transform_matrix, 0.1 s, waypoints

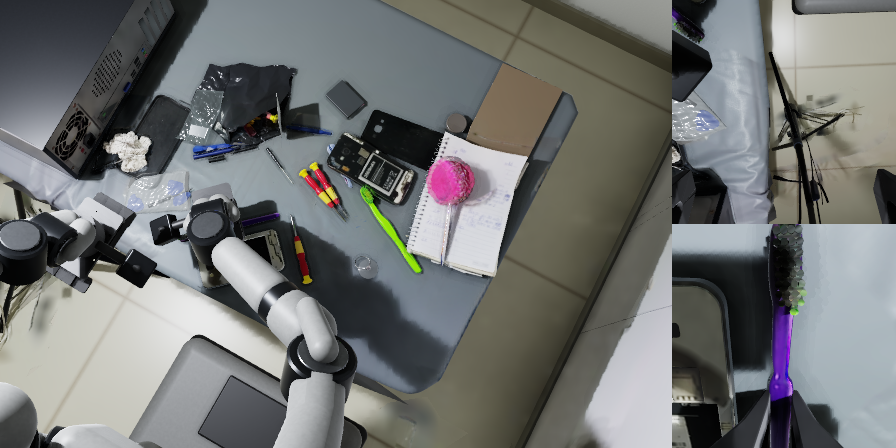R 382 168 13, 0 0 -100, 71 70 0, 10. L 241 269 192, -2 -1 -100, -100 2 2, 89. Camera 220 -161 1438, 18 11 -98, 49 -87 -1
right matrix: -0.704 0.711 0.004 0.382 0.711 0.704 -0.005 0.168 -0.006 0.000 -1.000 0.013; gripper: 0.010
left matrix: -0.022 -1.000 -0.016 0.241 -1.000 0.022 -0.014 0.269 0.014 0.015 -1.000 0.192; gripper: 0.089

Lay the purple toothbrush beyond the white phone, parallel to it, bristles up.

right matrix: -0.705 0.709 0.006 0.382 0.709 0.705 -0.006 0.168 -0.009 0.000 -1.000 0.013; gripper: 0.026
left matrix: -0.023 -1.000 -0.016 0.242 -1.000 0.023 -0.020 0.269 0.020 0.015 -1.000 0.192
